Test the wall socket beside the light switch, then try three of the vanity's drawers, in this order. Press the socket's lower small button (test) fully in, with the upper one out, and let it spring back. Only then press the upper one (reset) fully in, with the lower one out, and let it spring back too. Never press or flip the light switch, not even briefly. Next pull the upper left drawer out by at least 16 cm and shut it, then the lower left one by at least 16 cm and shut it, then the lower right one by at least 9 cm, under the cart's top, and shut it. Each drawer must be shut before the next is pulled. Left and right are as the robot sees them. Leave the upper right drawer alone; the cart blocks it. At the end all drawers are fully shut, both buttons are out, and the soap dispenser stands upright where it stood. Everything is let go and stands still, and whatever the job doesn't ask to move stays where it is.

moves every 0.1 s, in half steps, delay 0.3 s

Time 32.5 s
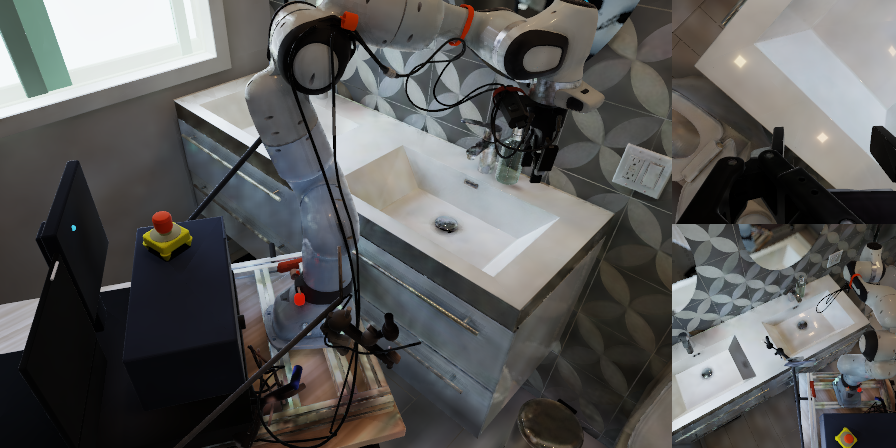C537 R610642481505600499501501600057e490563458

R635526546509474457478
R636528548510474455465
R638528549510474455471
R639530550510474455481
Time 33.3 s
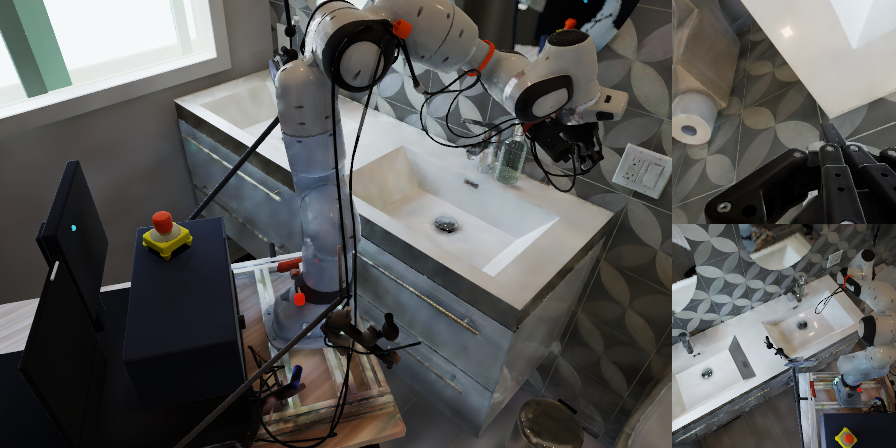C537 R648649496547587513477497597000e508564461

R639534557506482468500
R621534554503486475500
R608532549503490480500
R587526537501494486500
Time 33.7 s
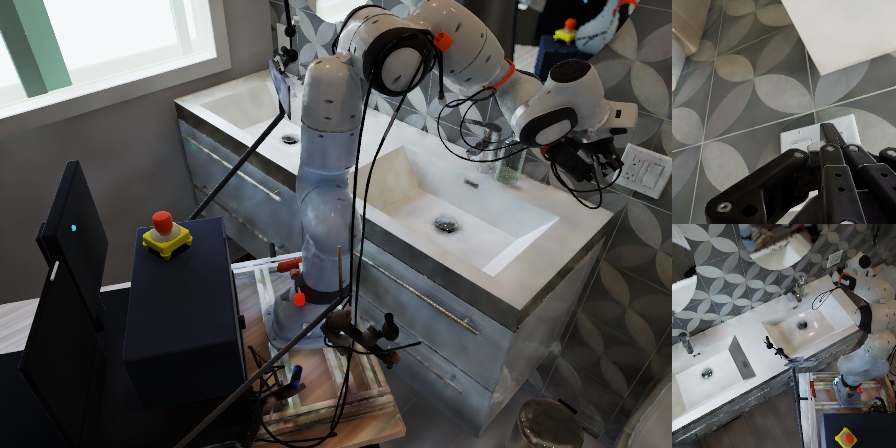C537 R666655503560577522467498595000e523568465

R572518528501496488500
R550508517501498491500
R536498509500498493500
R523492502
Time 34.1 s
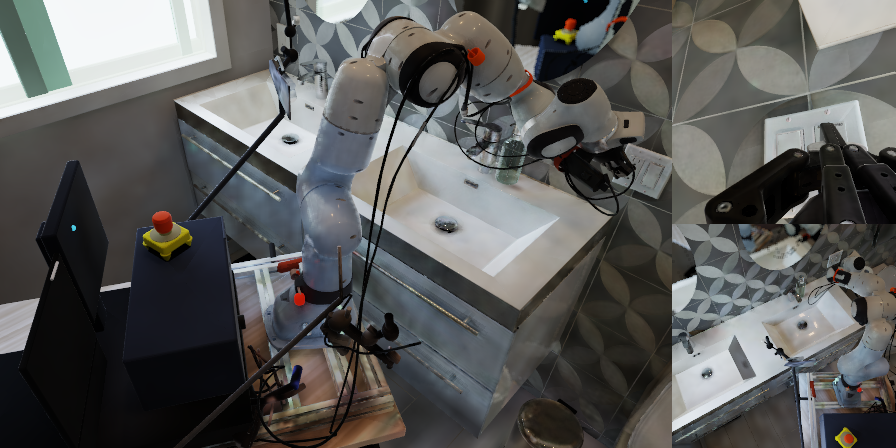C537 R676660510563573525464499593000e535573468

R517488500
R514490498
R511492498
R511494498
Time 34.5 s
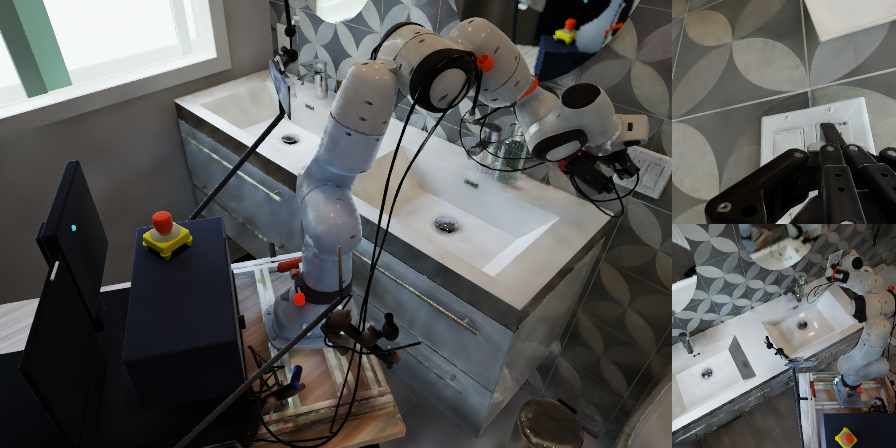C537 R680662512564572526464499593000e539575469

R508498499
R506500499
hold
hold
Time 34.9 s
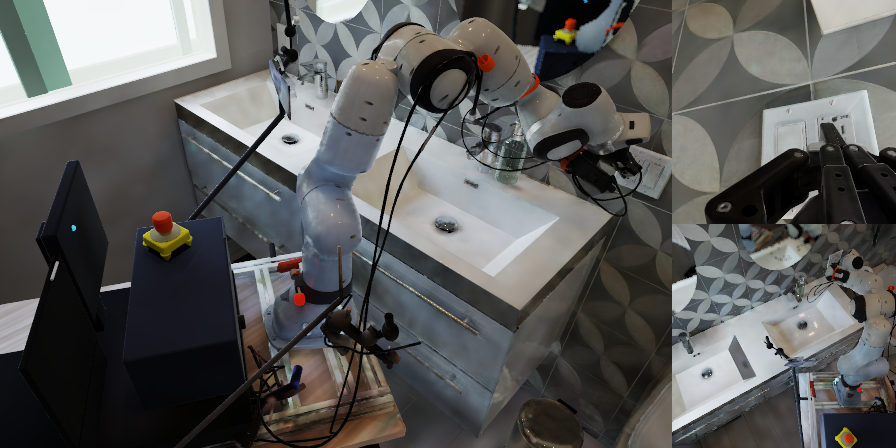C537 R681661511565571526463500593000e539576469

hold
hold
hold
R509506509e509506504
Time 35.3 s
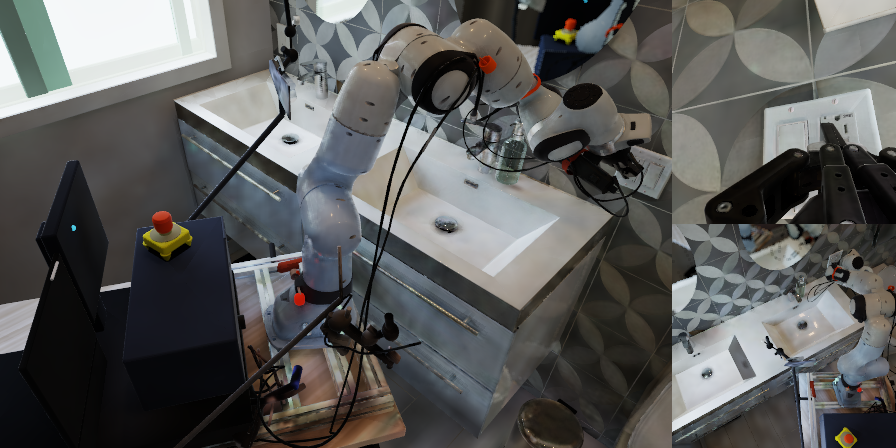C537 R682661511566571526463500593000e540576469

R526518526e529522511
R536526536e538530516
R531524532e534526515
R521518523
R513508512
R507500508
R504498505
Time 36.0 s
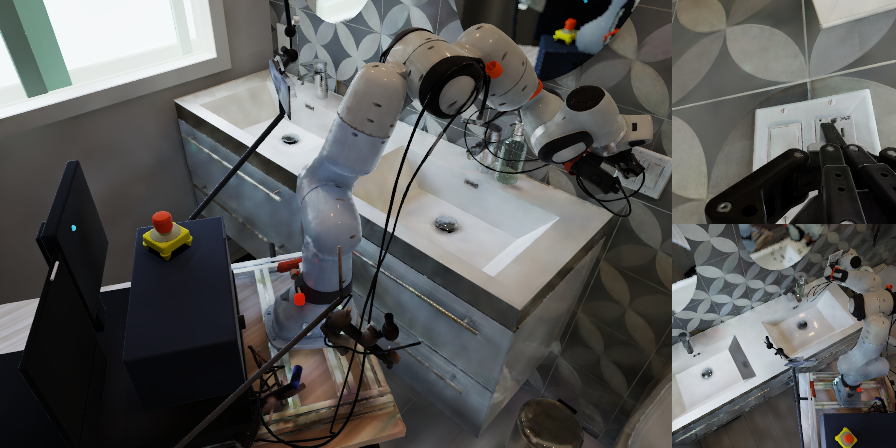C537 R685664515565571527462501592000e543579470

R501498506
hold
hold
hold
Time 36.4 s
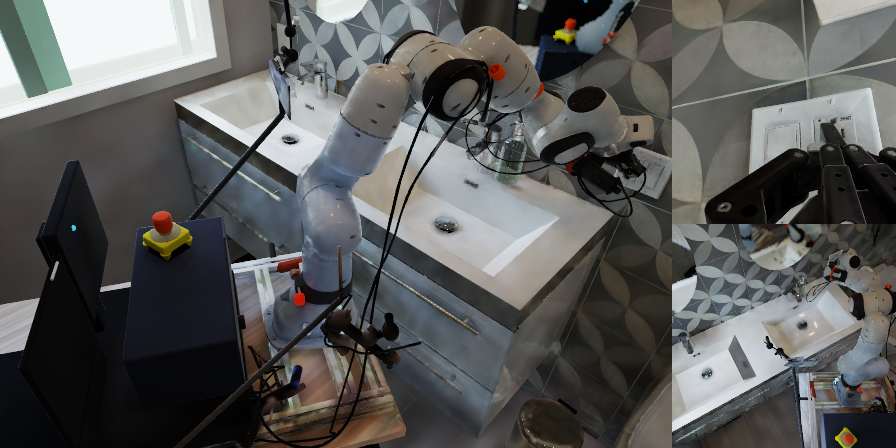C537 R686664516566571527462501592000e544580470

hold
hold
hold
hold
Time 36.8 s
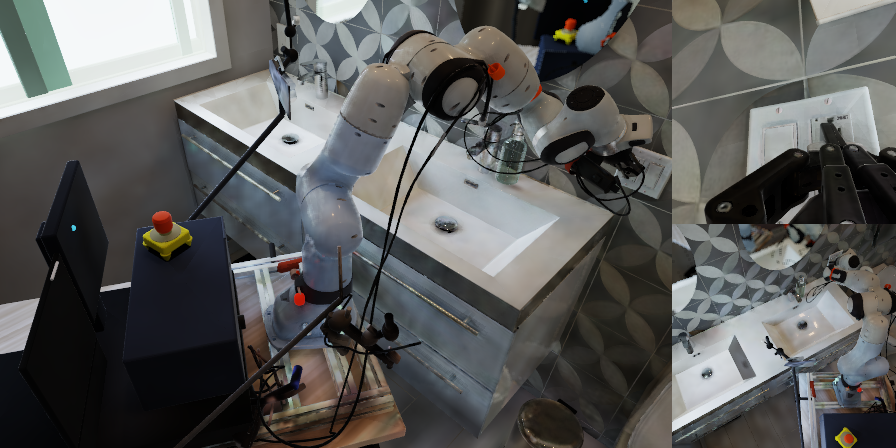C537 R686664516566571526463500593000e544580471

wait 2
R503500502
R506500505
R510500507
R512502511
R513502512
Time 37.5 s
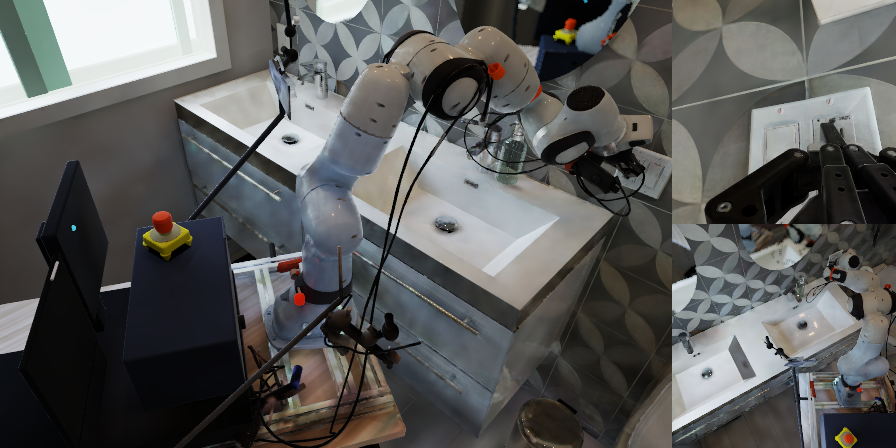C537 R686664516566571526463500593000e544580471

R512502514
R512502514
R513500517
R516498519
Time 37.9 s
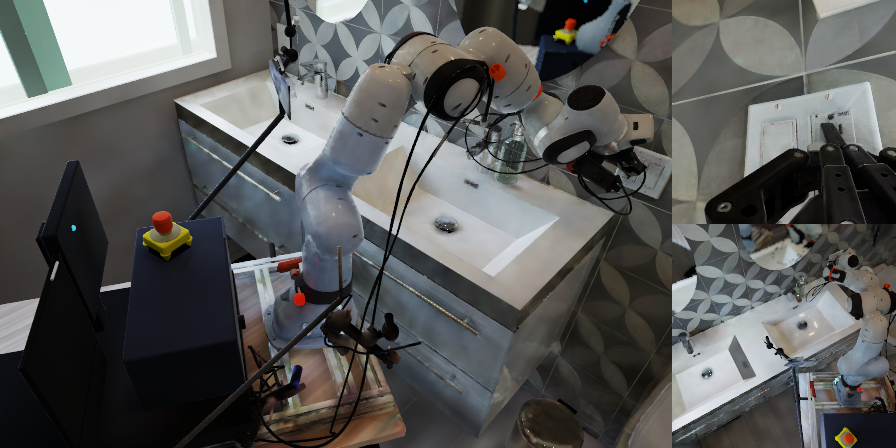C537 R688664517566570526463501593000e545581472

R519498524
R519498524
R519498524
R518498526
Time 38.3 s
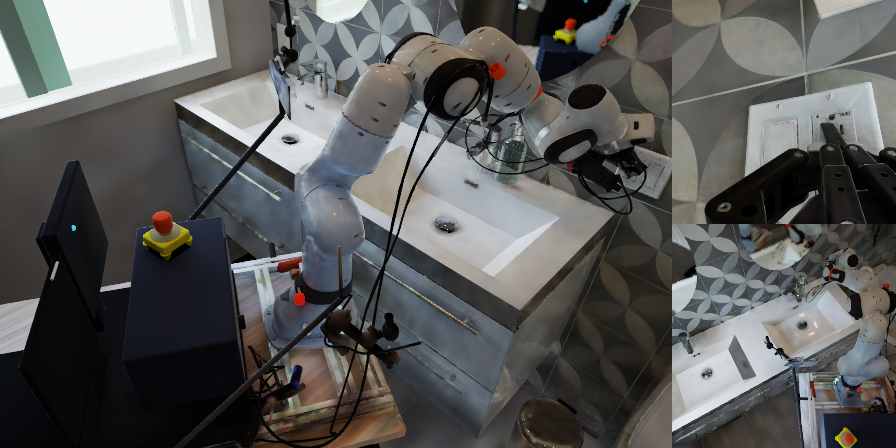C537 R688664517566571525463501593000e545581472

R518498526
R518498526
R518498526
R518498526
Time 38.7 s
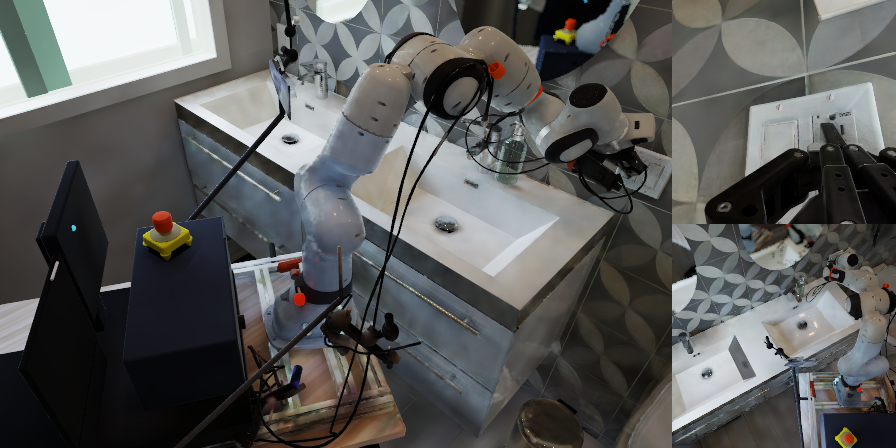C537 R688664517565571525464501593000e545581472

R518498526
R508500513
R497500500
R487500491
R477500481
R472494477
R468488479
R471482486
R473478493
R479482502
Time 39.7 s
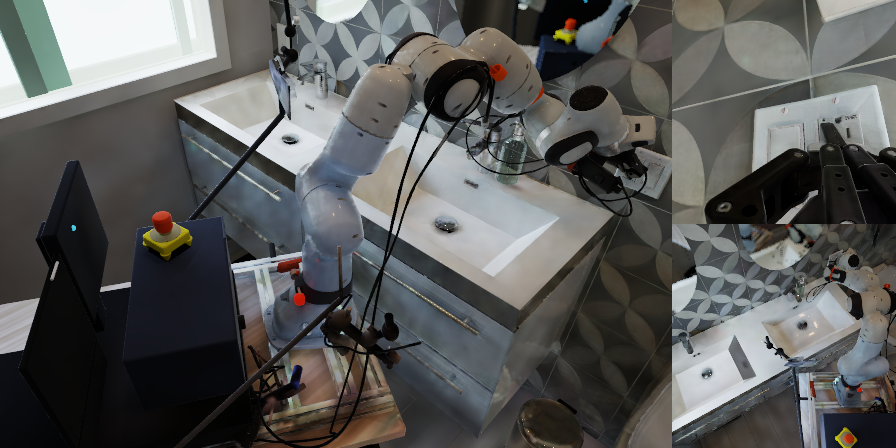C537 R688665516566571525464500593000e545581471

R485488507
R490494510
R497494515
R503494517
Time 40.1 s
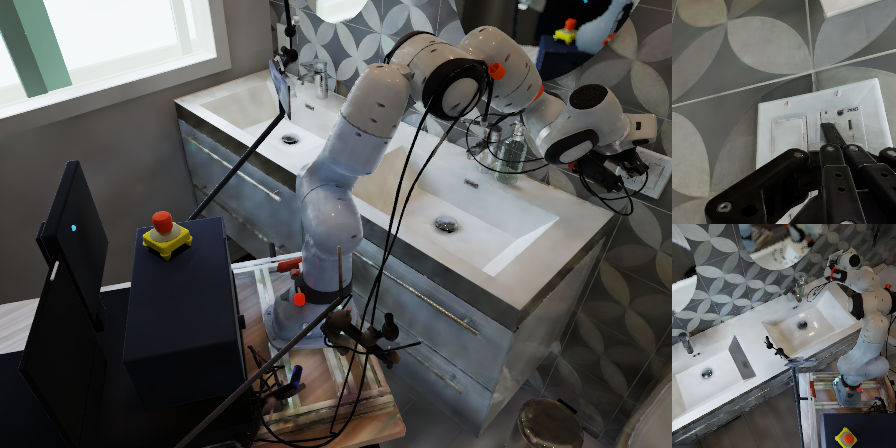C537 R688663515566570525465500593000e545580471

R510494517
R511498518
R516498522
R516498522
